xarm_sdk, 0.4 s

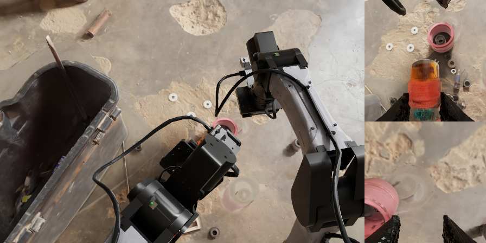R 380 -245 91, 1 0 -100, -4 -100 0, 41. L 268 -72 233, 51 -31 -80, -77 -58 -27, 29. Camera 130 -11 877, 31 -6 -95, -20 -98 0
right.set_servo_cartesian([380.2, -245.0, 90.8, -179.8, -0.6, -2.5])
right.set_gripper_position(368)
left.set_servo_cartesian([267.8, -71.9, 233.4, -161.6, -32.2, -62.7])
left.set_gripper_position(259)

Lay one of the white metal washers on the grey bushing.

right.set_servo_cartesian([412.3, -192.6, 85.2, -179.7, 0.1, 5.0])
right.set_gripper_position(365)
left.set_servo_cartesian([269.2, -7.5, 287.6, -156.6, -26.5, -66.3])
left.set_gripper_position(167)
